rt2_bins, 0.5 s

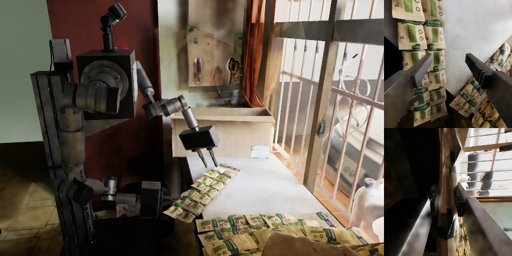R 261 -145 16, 99 -5 -11, 11 -9 99, 17. L 396 -85 152, 39 -6 -92, 71 -62 34, 47. Camera 167 -1147 717, 13 93 -34, 99 -14 0

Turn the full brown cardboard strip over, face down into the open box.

0 129 128 129 128 127 128 255 128 128 128 128 128 128 126
